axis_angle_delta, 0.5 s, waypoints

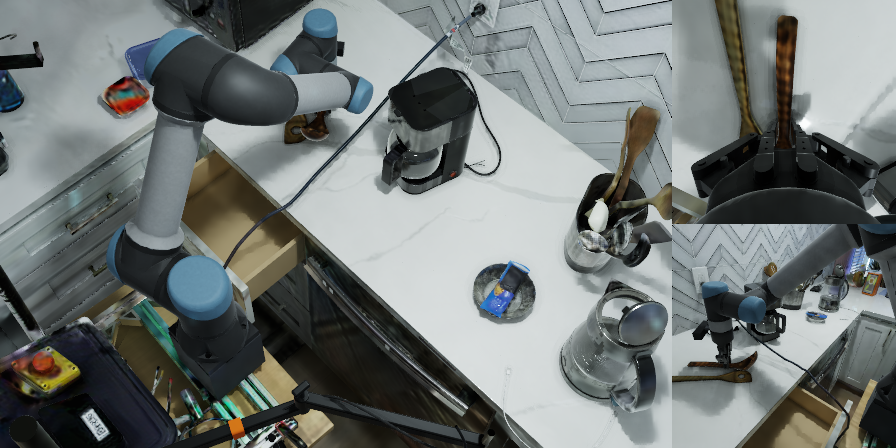R 573 278 25, 0 0 -100, 62 -78 0, 21. Camera -310 -706 1645, 36 38 -85, 73 -69 0

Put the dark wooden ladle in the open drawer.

position: -0.7 0.2 3.6; rotation: 0.00 -0.05 -1.00 3.3; gripper: 0.0
